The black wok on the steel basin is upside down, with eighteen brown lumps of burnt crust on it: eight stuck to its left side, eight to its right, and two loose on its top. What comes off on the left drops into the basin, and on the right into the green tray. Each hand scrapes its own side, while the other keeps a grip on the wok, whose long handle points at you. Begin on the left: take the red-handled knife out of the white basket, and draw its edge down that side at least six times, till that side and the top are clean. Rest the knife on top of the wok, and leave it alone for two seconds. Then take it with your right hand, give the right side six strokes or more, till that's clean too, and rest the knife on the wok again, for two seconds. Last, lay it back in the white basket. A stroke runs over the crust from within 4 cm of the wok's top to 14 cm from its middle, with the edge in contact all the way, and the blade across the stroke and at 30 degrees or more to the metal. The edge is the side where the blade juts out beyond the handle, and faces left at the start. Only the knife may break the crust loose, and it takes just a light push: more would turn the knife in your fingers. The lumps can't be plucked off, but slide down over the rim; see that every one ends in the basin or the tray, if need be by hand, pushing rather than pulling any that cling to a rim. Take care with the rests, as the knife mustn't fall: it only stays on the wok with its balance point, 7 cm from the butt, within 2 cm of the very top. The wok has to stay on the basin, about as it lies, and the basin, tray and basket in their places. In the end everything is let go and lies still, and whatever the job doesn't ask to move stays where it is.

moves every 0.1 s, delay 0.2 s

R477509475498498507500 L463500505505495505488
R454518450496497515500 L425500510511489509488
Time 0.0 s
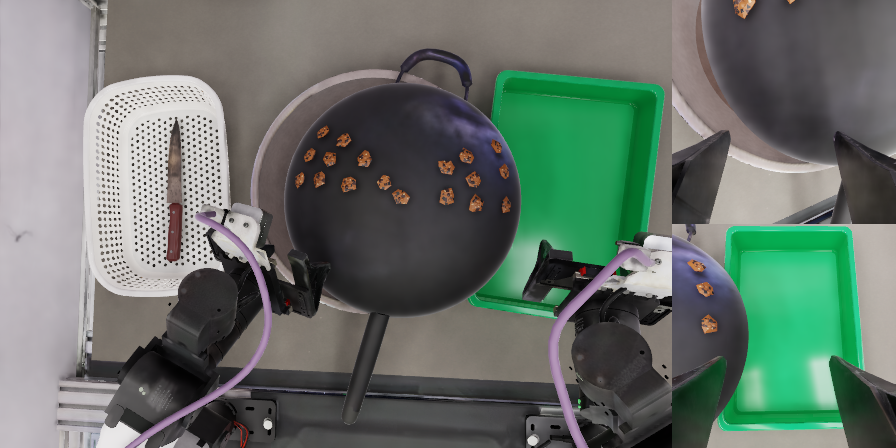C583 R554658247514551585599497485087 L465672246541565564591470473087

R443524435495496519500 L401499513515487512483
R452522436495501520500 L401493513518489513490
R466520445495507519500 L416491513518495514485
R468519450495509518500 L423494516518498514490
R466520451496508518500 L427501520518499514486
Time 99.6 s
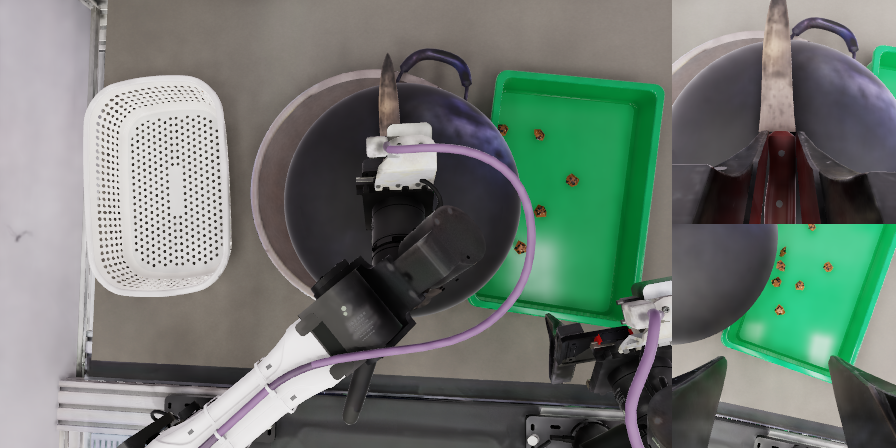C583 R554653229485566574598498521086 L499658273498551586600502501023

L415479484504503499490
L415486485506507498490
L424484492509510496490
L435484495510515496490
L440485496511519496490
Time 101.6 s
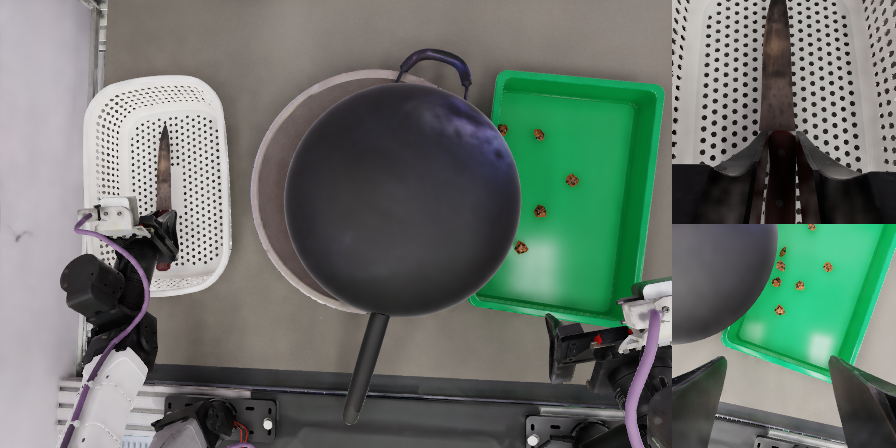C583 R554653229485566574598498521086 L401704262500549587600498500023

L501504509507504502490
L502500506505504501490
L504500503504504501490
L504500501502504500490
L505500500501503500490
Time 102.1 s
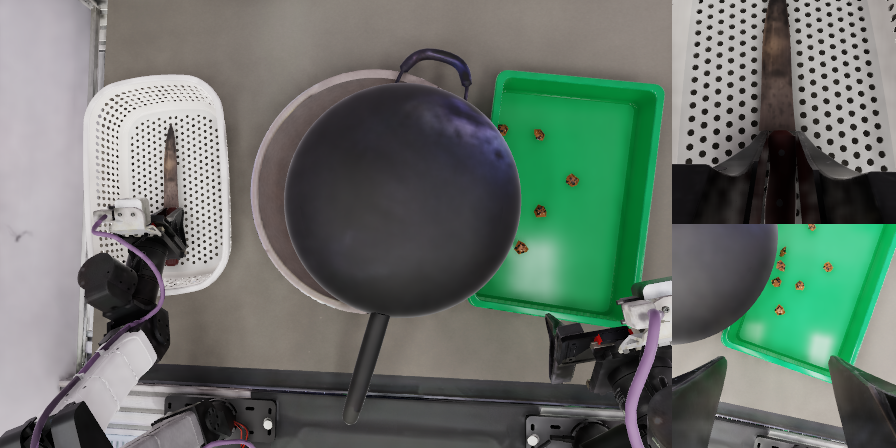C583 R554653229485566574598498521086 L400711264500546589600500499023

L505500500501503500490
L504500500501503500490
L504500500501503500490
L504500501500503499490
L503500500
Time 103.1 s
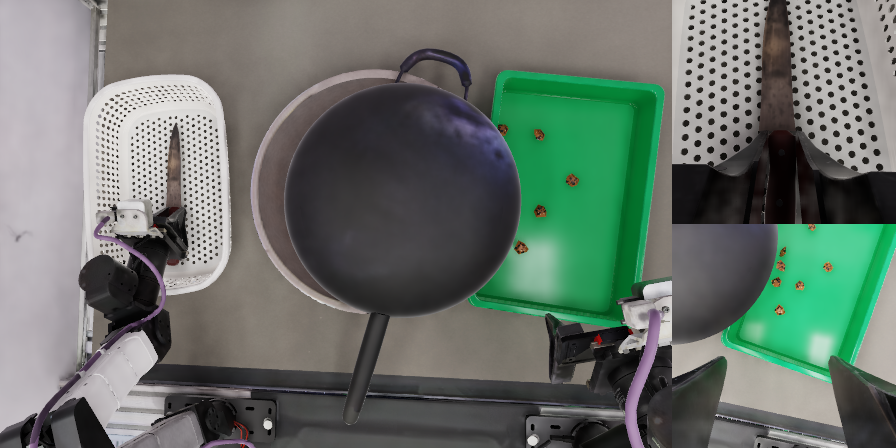C583 R554653229485566574598498521086 L401711264504544590600500496023

L499500500500499500514
L499500500500499500508
L500500500500500500507
hold
hold
hold
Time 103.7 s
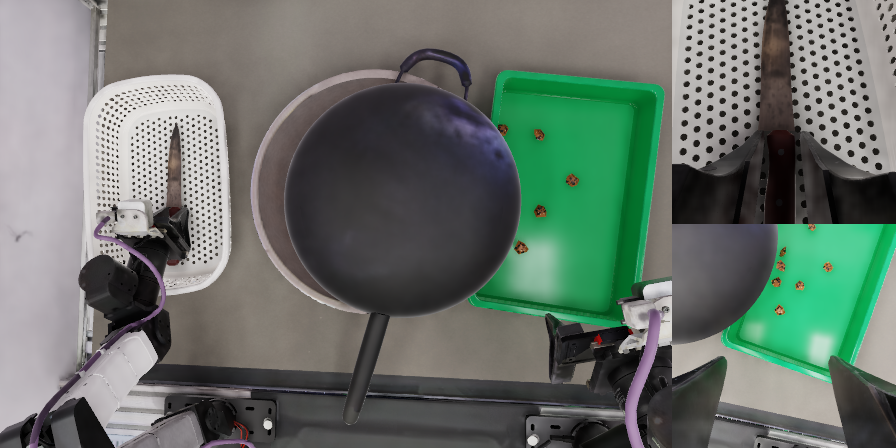C583 R554653229485566574598498521086 L402711264504544590600500496031

hold
L499500501500499500516
L499500500500499500516
L499500500500499500512
hold
hold
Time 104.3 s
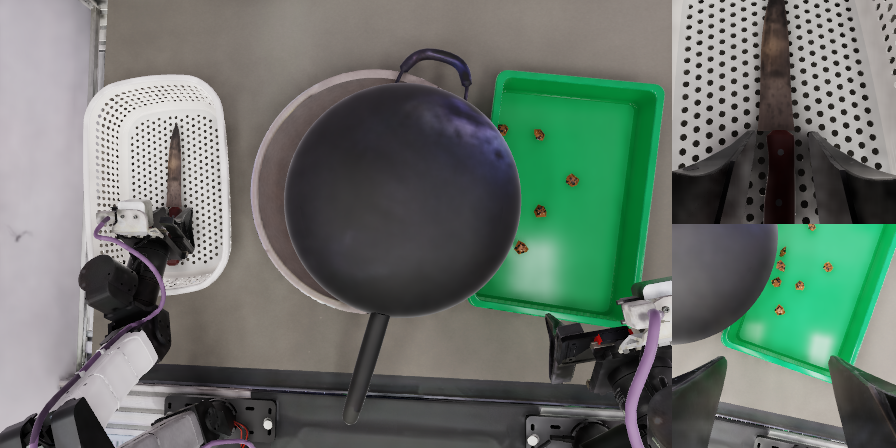C583 R554653229485566574598498521086 L402711264504544590600500495045

hold
L499489499
L499478497
L499456493
L499436492
L498422488502500501509
L498422482500500500509
L502432471497501498521
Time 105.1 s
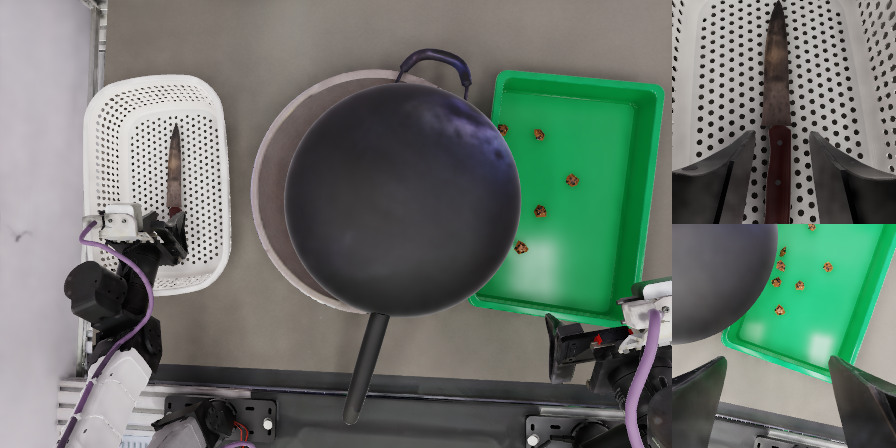C583 R554653229485566574598498521086 L401699262502543590600501497047

L506440464494503497515
L509445461494504497524
L510445462494505498514
L511457469495505498514
L511470476496506498505
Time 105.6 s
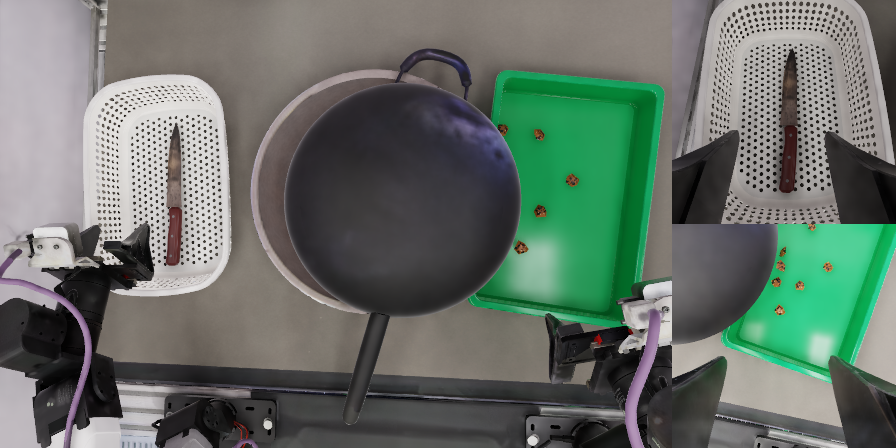C583 R554653229485566574598498521086 L398670254498541591600502501077

L512486485497506498500
L510494491498505498500
L509492496500505500500
L506487499503505502500
L505485501504504502500
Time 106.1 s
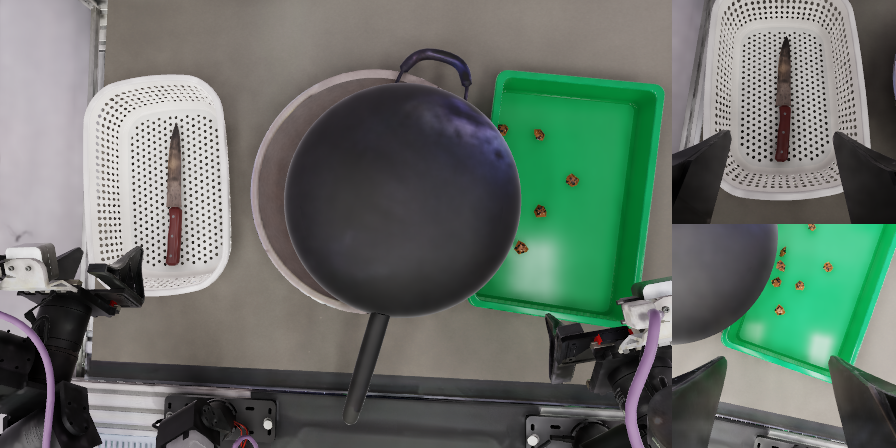C583 R554653229485566574598498521086 L400663247501547588600498500086

L504483502505504503500
L503484502505503503500
L502488501504503502500
L501494501
hold
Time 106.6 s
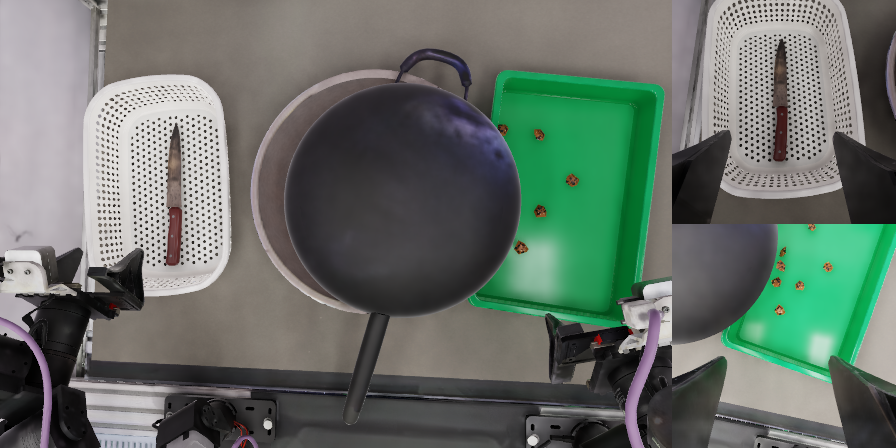C583 R554653229485566574598498521086 L401661246503545589600499497086

hold
hold
L499501501
hold
hold
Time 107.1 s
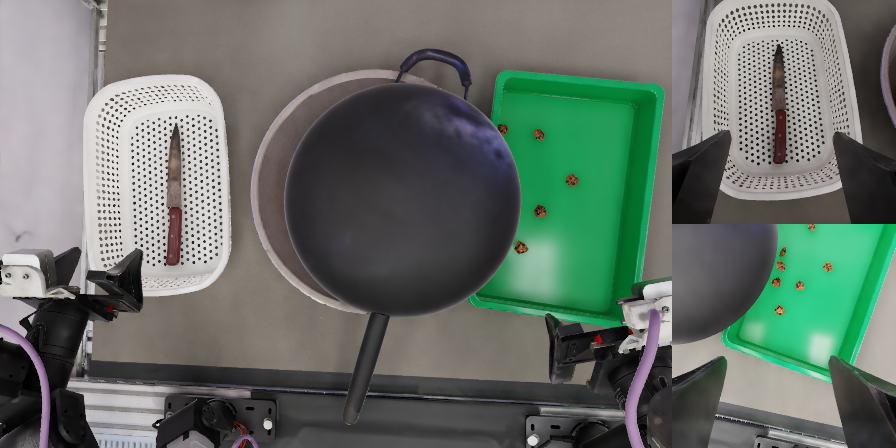C583 R554653229485566574598498521086 L401660246504544590600500496086

hold
hold
hold
hold
hold
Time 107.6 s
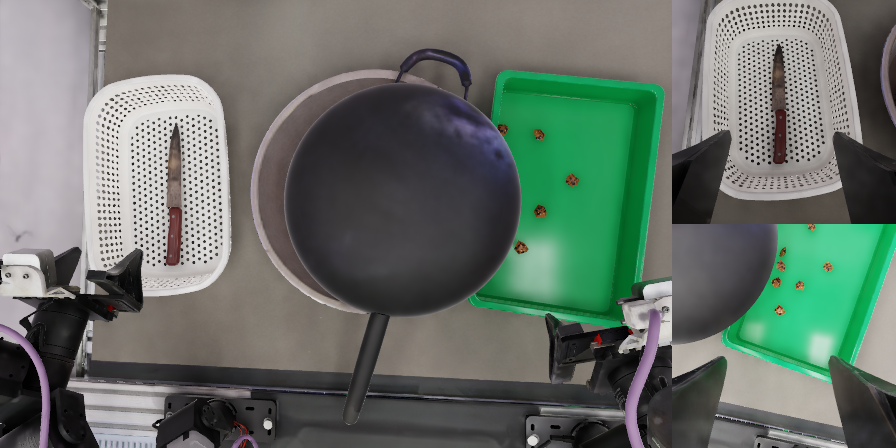C583 R554653229485566574598498521086 L401660246504544590600499496086

hold
hold
hold
hold
hold
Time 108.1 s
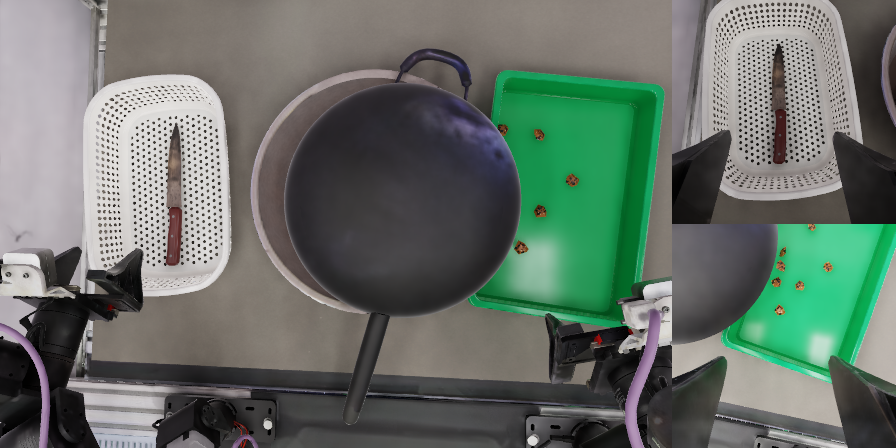C583 R554653229485566574598498521086 L401660246504544590600499496086

done
